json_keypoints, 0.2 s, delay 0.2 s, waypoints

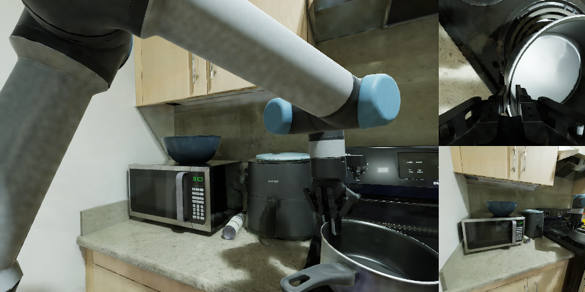R 555 -339 120, -2 -3 -100, -61 -79 4, 11. Camera 5 -292 308, 92 38 0, 38 -92 -3
{"arm": {"points": [557.3, -335.4, 239.7, 564.3, -327.1, 119.2, 545.0, -351.8, 120.5]}}

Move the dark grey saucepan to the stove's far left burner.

{"arm": {"points": [557.3, -335.7, 229.3, 560.8, -331.4, 109.0, 548.4, -347.2, 109.8]}}
